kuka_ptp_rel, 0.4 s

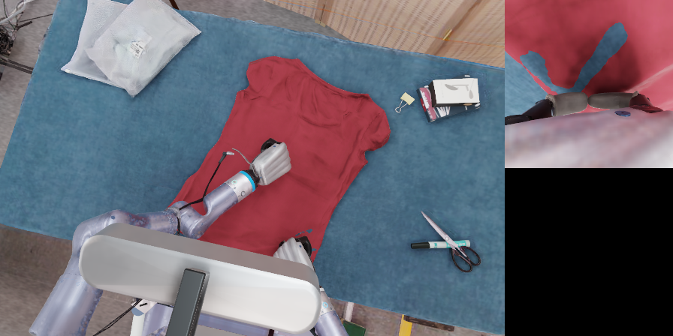R joints 25 -97 -4 -94 -83 60 -88, 282 -143 7, 30 -18 -94, 53 85 1, 0, tips -4 104 107, -19 112 136, -22 84 85, -39 81 76, -54 84 60. L joints -74 -115 -8 -49 49 39 69, 501 -7 8, 29 19 -94, 56 -83 1, 0, tips 0 103 106, 21 114 135, 25 83 89, 39 87 72, 55 87 60. Camera 229 -31 1093, 21 5 -98, 23 -97 0

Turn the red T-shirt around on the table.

R: PTP_REL {A1 1.88, A2 1.95, A3 1.96, A4 2.11, A5 0.96, A6 -1.13, A7 4.25}
L: PTP_REL {A1 3.83, A2 3.06, A3 2.03, A4 -5.27, A5 2.30, A6 3.01, A7 -0.15}
